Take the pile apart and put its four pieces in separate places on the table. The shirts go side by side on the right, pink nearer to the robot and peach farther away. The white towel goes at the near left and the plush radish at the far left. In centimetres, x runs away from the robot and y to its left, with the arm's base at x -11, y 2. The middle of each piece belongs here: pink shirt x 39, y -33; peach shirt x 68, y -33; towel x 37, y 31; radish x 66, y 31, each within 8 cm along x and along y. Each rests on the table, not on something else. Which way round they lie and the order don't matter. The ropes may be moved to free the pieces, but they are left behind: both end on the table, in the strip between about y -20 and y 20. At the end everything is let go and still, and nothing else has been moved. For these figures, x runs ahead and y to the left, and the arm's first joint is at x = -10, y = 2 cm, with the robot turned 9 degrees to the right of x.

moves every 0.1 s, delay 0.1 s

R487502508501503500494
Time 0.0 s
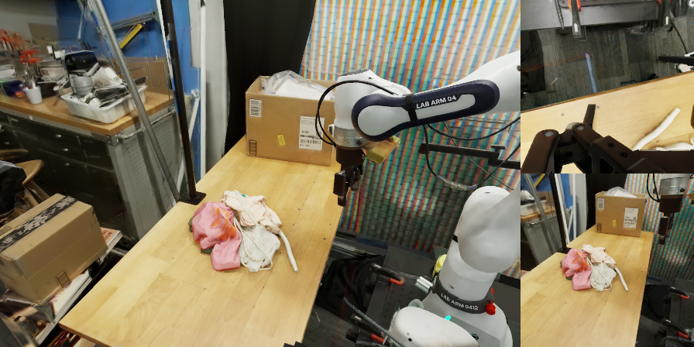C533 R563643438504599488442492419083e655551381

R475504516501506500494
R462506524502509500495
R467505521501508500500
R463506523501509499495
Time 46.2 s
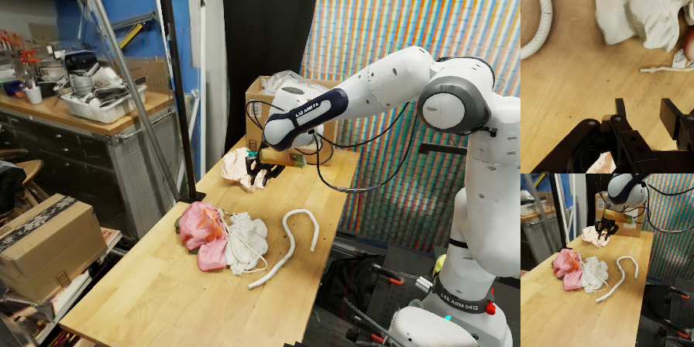C533 R498662485470595506407472476034e600554411

R495493463502487488500
R493493462502486488500
R494493467502488489500
R490494468503487488500
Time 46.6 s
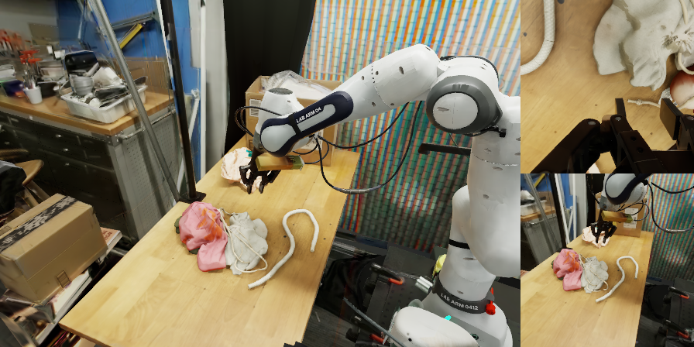C533 R495660472478597503410481461034e601554409

R488496468504487488500
R488497473504488488500
R483500473503491489500
R480504474502494489500
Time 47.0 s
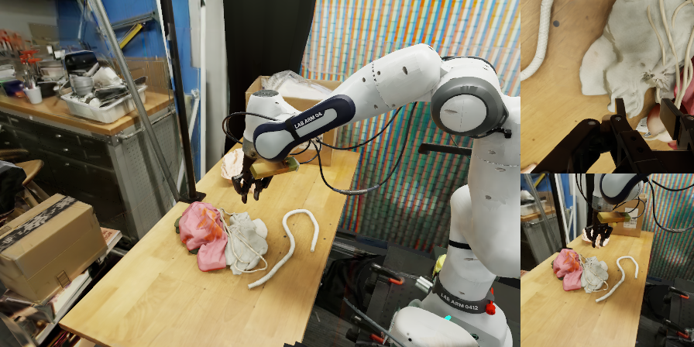C533 R492659459485599501416488448034e599554406

R477508477502496489500
R481508487502498491500
R481510492502500491500
R482510496502501492500
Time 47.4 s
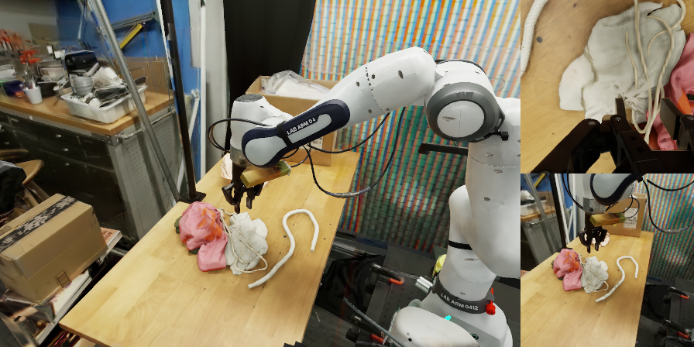C533 R487660449491600499419492443034e595555405

R483510496502501493500
R483509497502501493500
R485508498502502494500
R487507500502502494500
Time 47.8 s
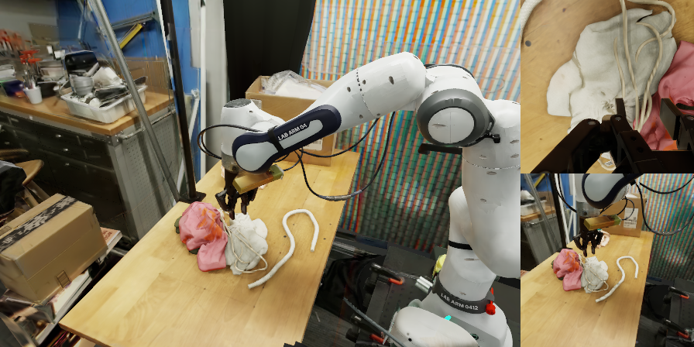C533 R483662445494600499419494441034e591558405

R488506501502502494500
R489506501502502495500
R490505503502503495500
R491505503502503495500
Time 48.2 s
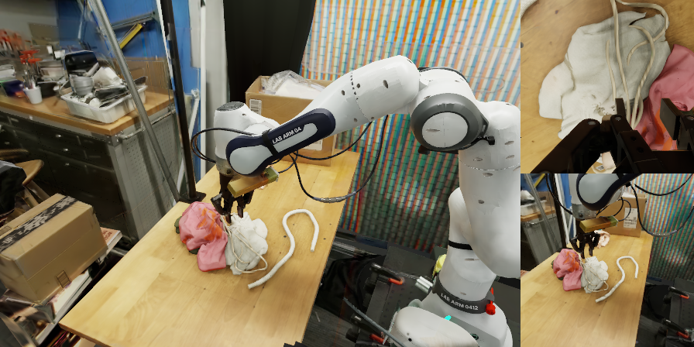C533 R481663443496600498420496440034e589559404

R492505503502503495500
R493504504502503496500
R494504505502503496500
R495503507502503496500
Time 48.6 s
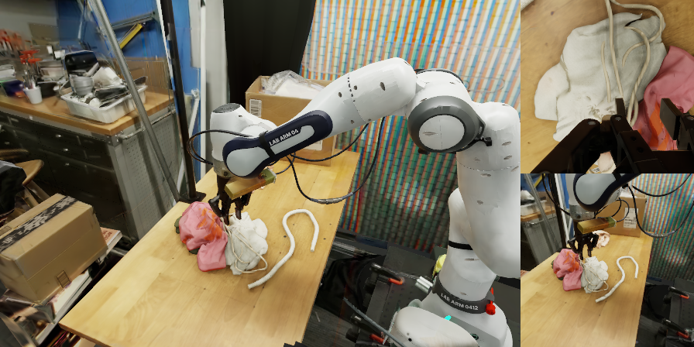C533 R480664442497600498420496440034e587560404

R495503507502503496500
R496503508502503496500
R496503508502503496500
R496503508502503497500
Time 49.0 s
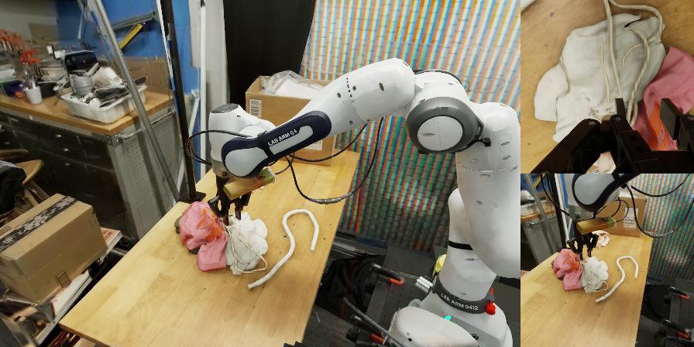C533 R480664442498600498419498441034e586561404

R496501508502502498500
R498500507
R500499505
R501498502
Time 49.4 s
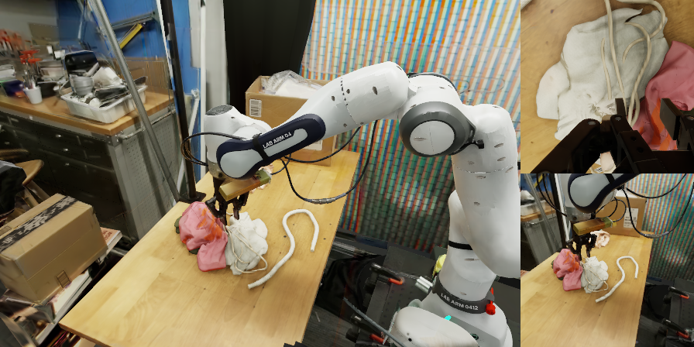C533 R478665444500600500418500442034e584562404

R502498500
R502499499
R502499498
R502499498
R502499498
R502499498
R502499498
R502499498
R502499498
R502499498
R502500498
R502500498
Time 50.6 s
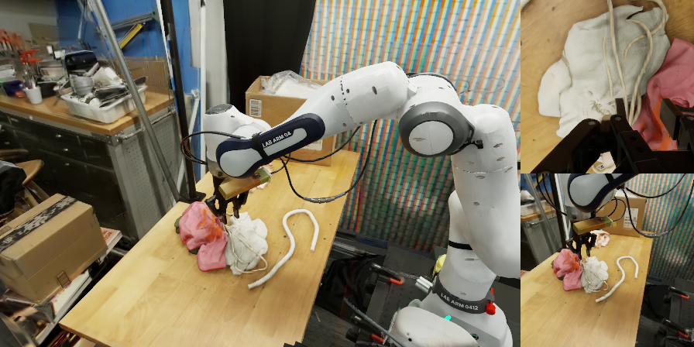C533 R479664444500600500418500443034e584562405

hold
hold
hold
hold
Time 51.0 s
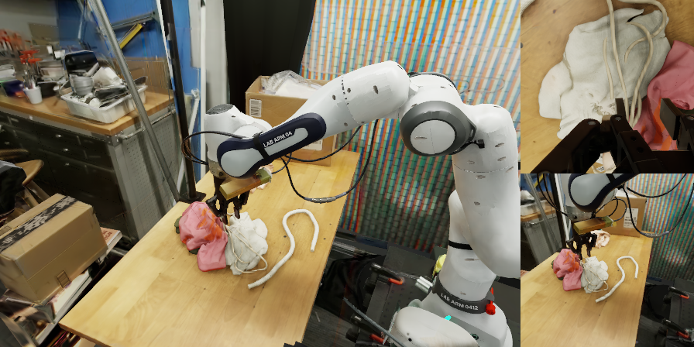C533 R479664444501600500418500442034e584562405

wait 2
R496514505
R495525508500498501500
R493533511
R491529511
R491528509
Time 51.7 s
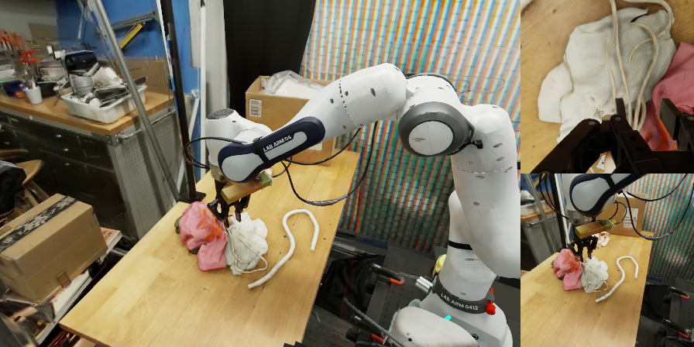C533 R480670445501600500418501442034e583563405

R490525507
R490523505
R491521504
R491519504
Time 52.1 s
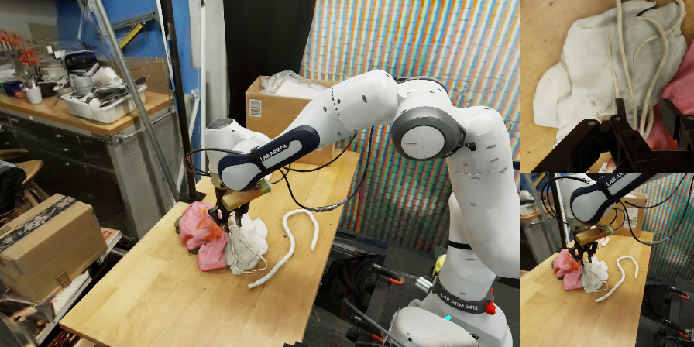C533 R480675446502600501419502442034e581565405

R491517504
R491516503
R492516503
R492516503
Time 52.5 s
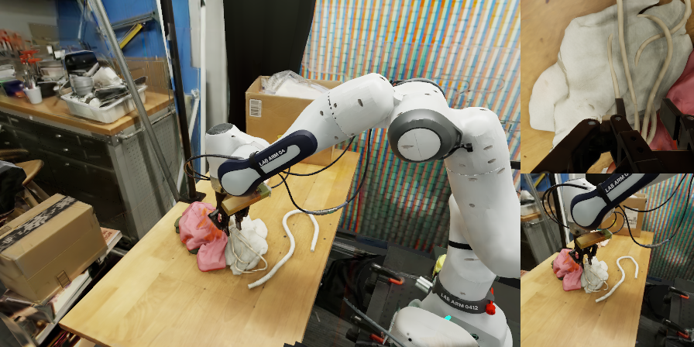C533 R480678446502600501419502442034e580566405

R492514503
R491512503
R491509502
R491508502498499502467
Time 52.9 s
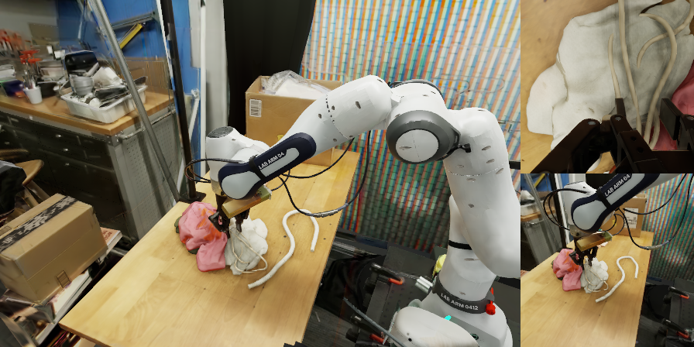C533 R480680446502600501419502442034e579566406

R491507502498499502467
R491507502498499502469
R492506502498499502479
R493504503499500501488
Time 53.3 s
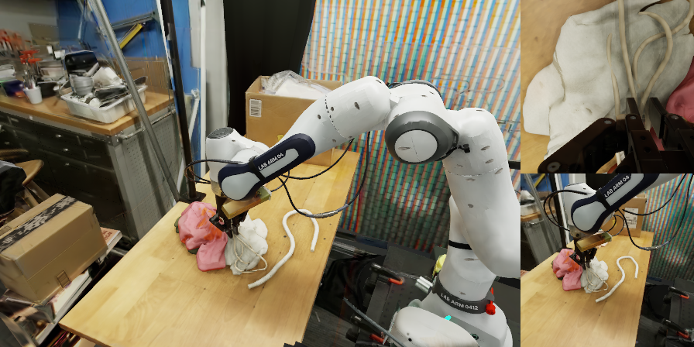C533 R479681446501600501419501441007e579567406

R494503502499500501494
R495503501500500500494
R497503500500500500494
R498503499
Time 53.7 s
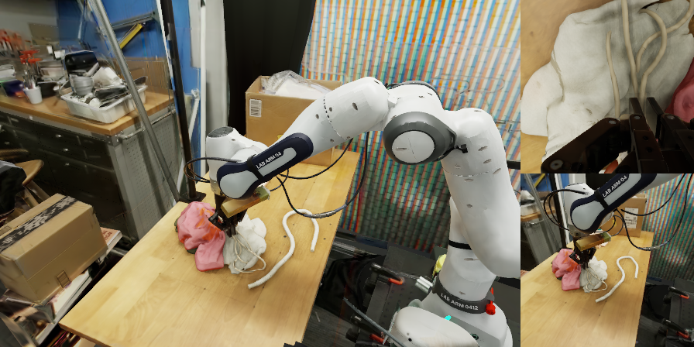C533 R478681447500600500419500441007e578567406

R500503499
R501503499
R501503499
R501503499
R501503499
R501503499
R501503499
R501503499
R501503499
R501503499
R501503499
R501486499
R501469499
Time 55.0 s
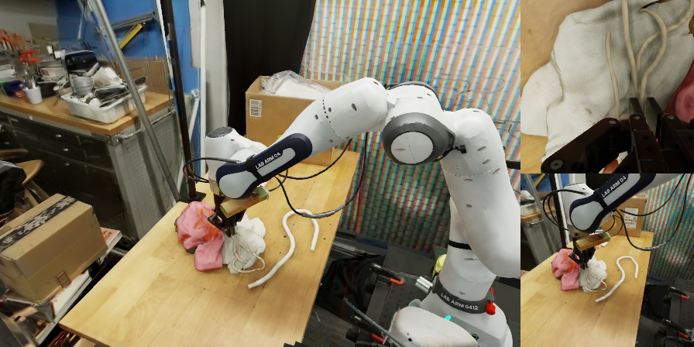C533 R477681447500600500419500441007e578567406

R502453499
R506440499
R510432501
R514429505
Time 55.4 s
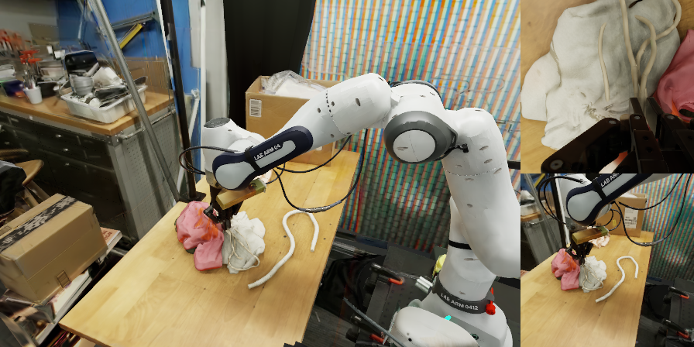C533 R474670447498600499420498441007e580566407

R516425514501495497494
R517423522501490497494
R518421534502484497494
R518421541503481496494
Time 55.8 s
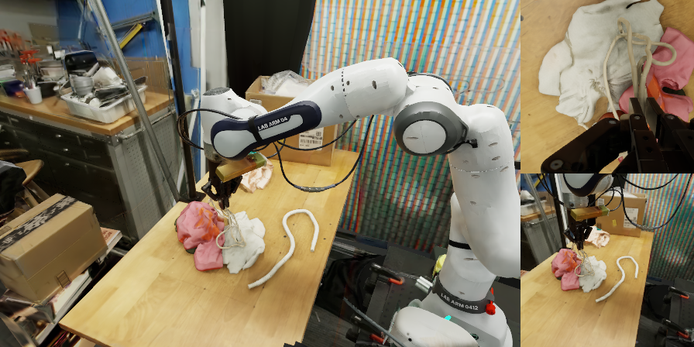C533 R474650452496600497425496435007e584563408

R518425545503480496494
R517428545503480496494
R514447533503486496494
R511466522503491496494
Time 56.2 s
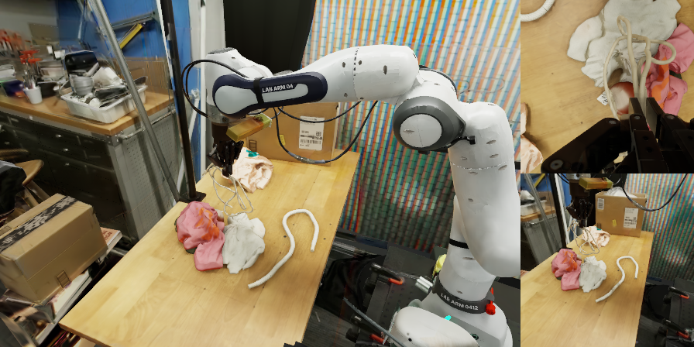C533 R477630464496600497439495421007e585563411

R508484510503496495494
R507493504503498495494
R508496502503499495494
R510494502503500495494
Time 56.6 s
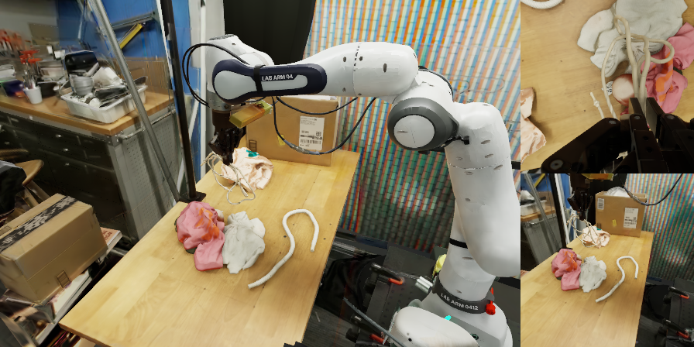C533 R476628466496600497442496419007e584564413

R512492503503501496494
R513490503503501496494
R511491502502501497494
R509493500
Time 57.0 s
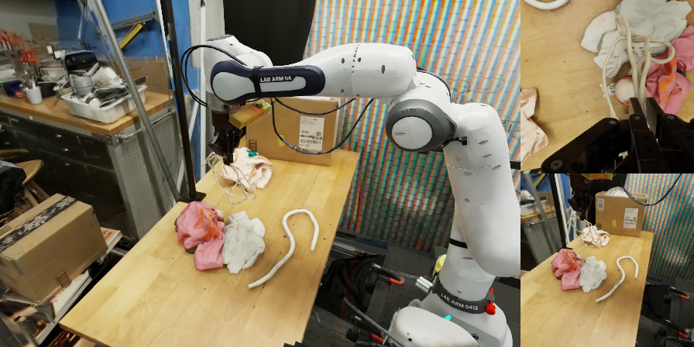C533 R478627467499600499443499418007e584564413

R506496499
R504498499
R503499499
R502501498
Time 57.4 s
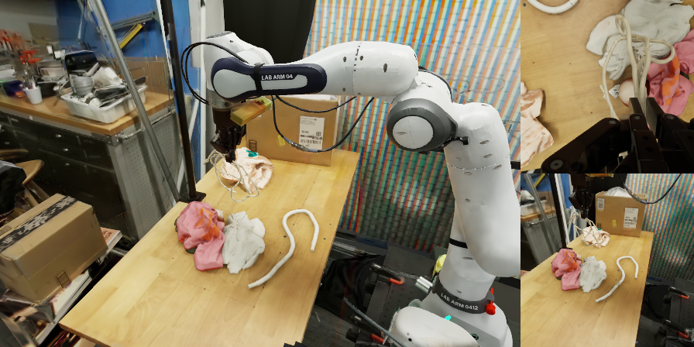C533 R479626467500600500442500418007e584564413

R501501498
R501502498
R501502498
R501501499
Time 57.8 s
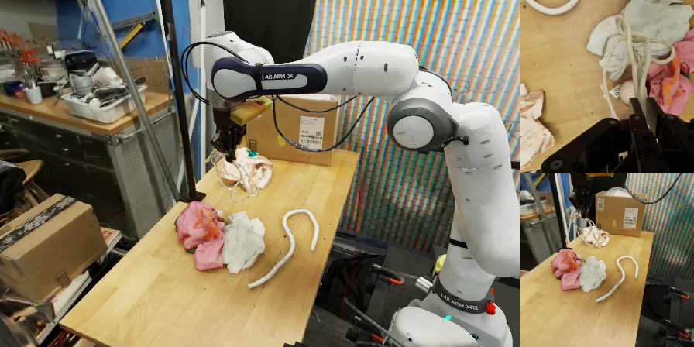C533 R479626467500600500442500419007e584564413

hold
hold
hold
hold
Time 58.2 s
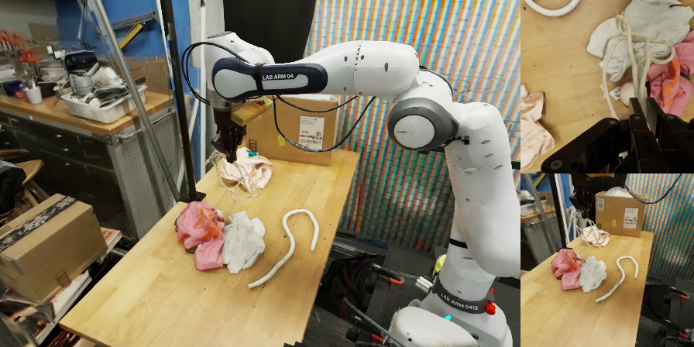C533 R480626467500600499442500419007e584564413

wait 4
R501507514501495500494
R504513527501491500494
R506518540500487500494
R505517537500488501494
R504521540500487501494
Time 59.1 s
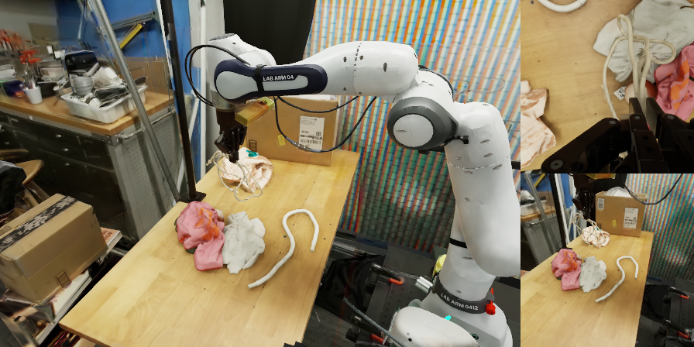C533 R482629473501600500447500415007e585564414

R502524540500484501494
R501527542500482501494
R499522534500486501494
R497527532499487501494
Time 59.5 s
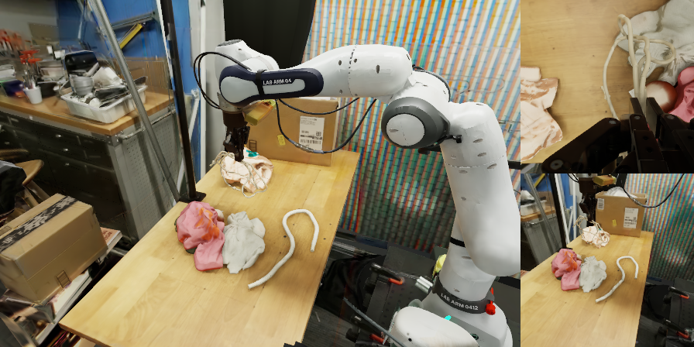C533 R485635484501600500459501409007e584566418

R495531531499486501494
R494537532499485501494
R493530526499488501494
R492535523499492501494
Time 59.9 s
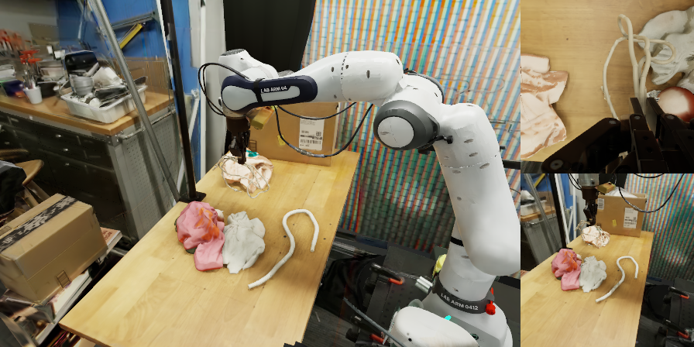C533 R486643491502600501468501405007e582569421

R489538520499494502494
R488543519499496502494
R489536516498497502494
R489539513498497502494
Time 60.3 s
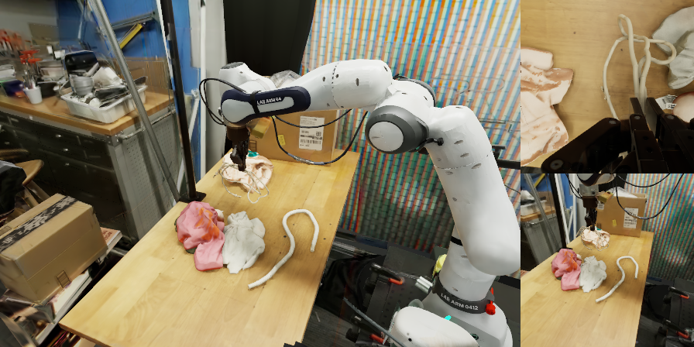C533 R485654496502600501471502404007e579573424

R487541510498497502494
R485546509498497503494
R487537507498497503494
R487540507498498503494
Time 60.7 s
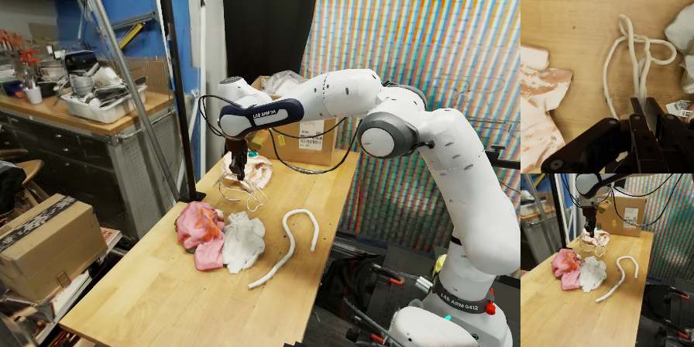C533 R483665498503600502471503404007e576577426

R486542507497498503494
R486544507497498503494
R487538506497498503494
R487536506497498503494
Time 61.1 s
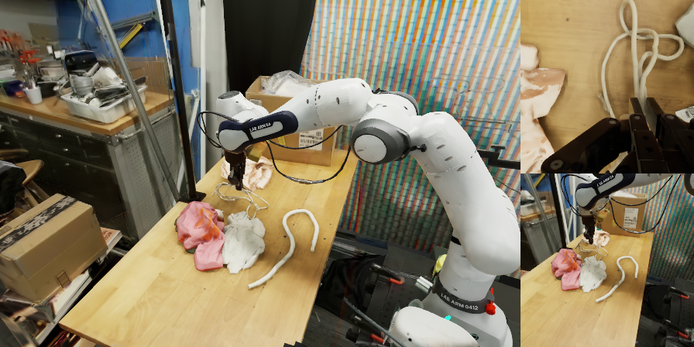C533 R482676498503600502472503404007e573581427

R487530506497498503494
R487527506497498503494
R487523507497498503494
R487520507497499503494
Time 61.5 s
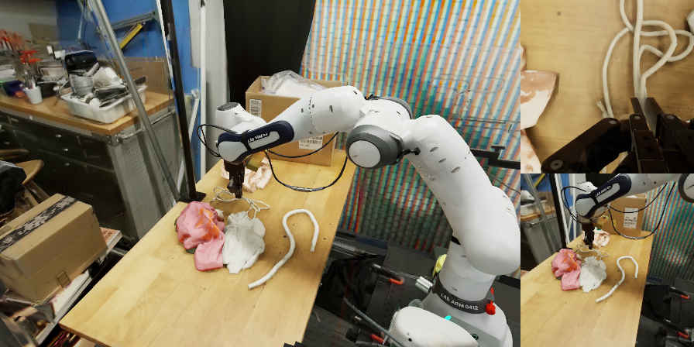C533 R481684498503600502472503404007e571584429

R487518507497499503494
R488516507497499503494
R488515507497499503494
R488513506497499503494
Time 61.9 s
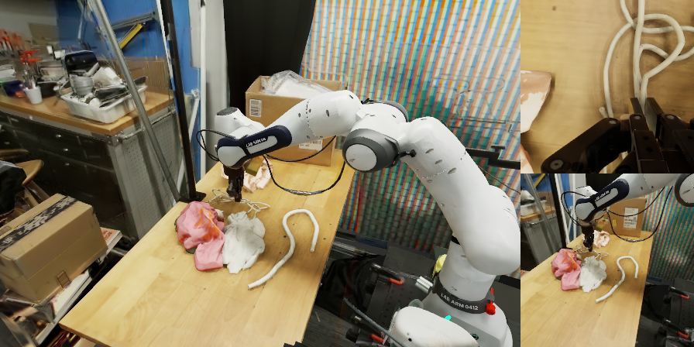C533 R480687499503600502472503404007e570587429

R488513506497499504494
R488513506498499504494
R490511506498499503528
R491509505497499503528
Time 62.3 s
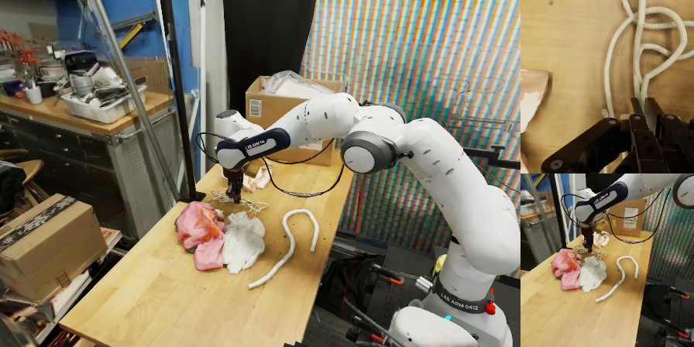C533 R479689499503600502472503404007e569588430

R491507505497499503527
R491505505497499503518
R491505505497499503508
R491505505497499503500
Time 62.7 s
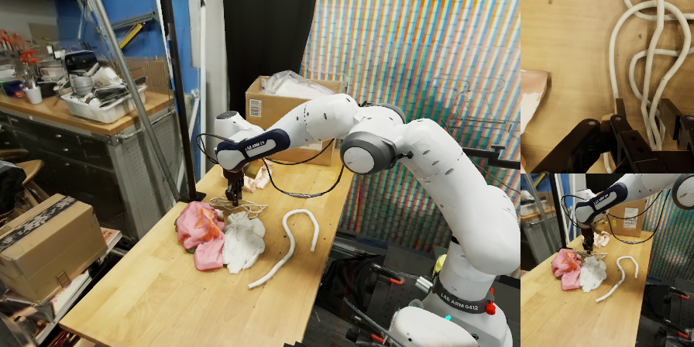C533 R479690499502600502472502404035e569589430

R493505505498498502500
R495504504
R497502501
R498500499
